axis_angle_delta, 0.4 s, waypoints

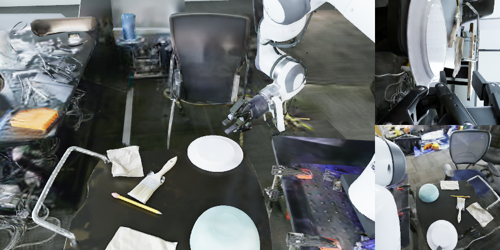R 333 -363 60, 77 56 -31, 29 12 95, 39. Camera 406 464 633, 7 -82 -57, -100 -8 0

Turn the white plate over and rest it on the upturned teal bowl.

position: -1.1 -3.1 -4.2; rotation: 0.68 -0.72 -0.15 20.1; gripper: 4.6
